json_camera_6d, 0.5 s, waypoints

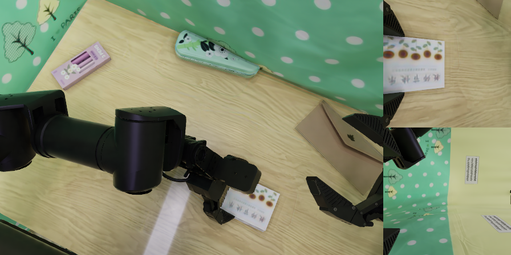R 190 18 469, -81 -59 -2, 57 -79 21, 108. L 107 158 733, 49 44 76, -43 87 -23, 88. Camera 765, 0 -25 -97
{"right": {"position": [0.190, 0.018, 0.469], "rotation": [0.141, -0.155, -0.978, 0.574, -0.792, 0.208], "gripper": 0.108}, "left": {"position": [0.107, 0.158, 0.733], "rotation": [0.761, 0.212, -0.613, -0.427, 0.875, -0.227], "gripper": 0.088}}

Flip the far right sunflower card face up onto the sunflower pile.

{"right": {"position": [0.190, 0.018, 0.469], "rotation": [0.141, -0.155, -0.978, 0.575, -0.791, 0.209], "gripper": 0.108}, "left": {"position": [0.106, 0.160, 0.734], "rotation": [0.759, 0.215, -0.614, -0.428, 0.876, -0.221], "gripper": 0.102}}
